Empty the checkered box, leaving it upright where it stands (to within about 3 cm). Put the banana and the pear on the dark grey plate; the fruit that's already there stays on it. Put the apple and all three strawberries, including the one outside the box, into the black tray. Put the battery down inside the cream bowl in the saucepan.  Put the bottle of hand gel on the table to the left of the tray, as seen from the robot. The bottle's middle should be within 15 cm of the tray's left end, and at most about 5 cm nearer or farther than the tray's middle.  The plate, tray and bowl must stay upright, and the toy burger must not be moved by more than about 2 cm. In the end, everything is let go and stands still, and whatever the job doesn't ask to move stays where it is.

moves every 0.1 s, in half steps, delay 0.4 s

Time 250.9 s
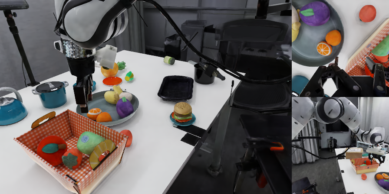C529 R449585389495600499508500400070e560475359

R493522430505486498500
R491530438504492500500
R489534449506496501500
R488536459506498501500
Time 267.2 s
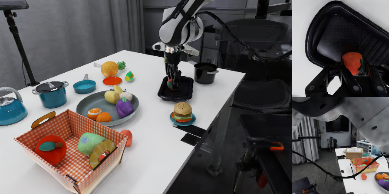C529 R529609471503600499526498404045e584475392

R492506510502498505490
R493506505
R495504502
R496502498
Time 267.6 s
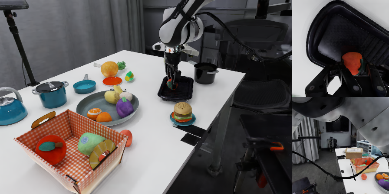C529 R529609471502600499527499404045e584476393

R497500496
R497498496
hold
hold
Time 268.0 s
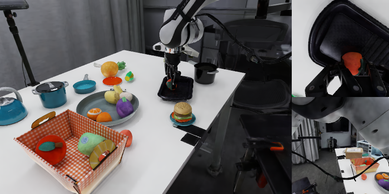C529 R528610473500600500528500404045e584476393

hold
hold
R503498499500500500525
R503498499500500500525
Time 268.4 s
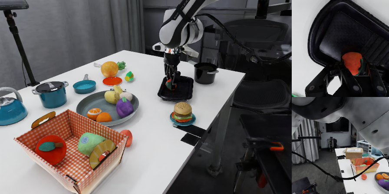C529 R528610472500600500528500404045e584477393

R501498498500500500525
R501498498500500500519
R501498498500500500510
hold
hold
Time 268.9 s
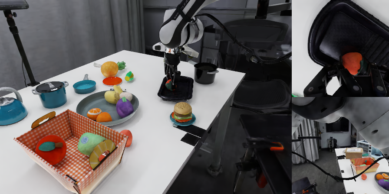C529 R528610473500600500528500404060e584477393

hold
hold
hold
hold
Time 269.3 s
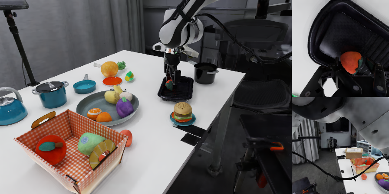C529 R528610473500600500528500404070e584476393

hold
R496480498
R493462496
R481440481
R472426460
R466430433497504496500
R463440414498508495500
R477462426497508494500
R481476421498516492500
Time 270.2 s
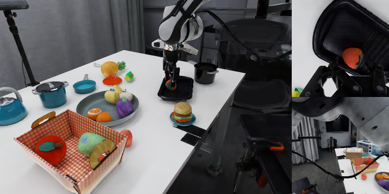C529 R525604473498600501529502404070e584473391

R483484422500524491500
R480486416503530490500
R475484411503532490500
R473482412506534489500
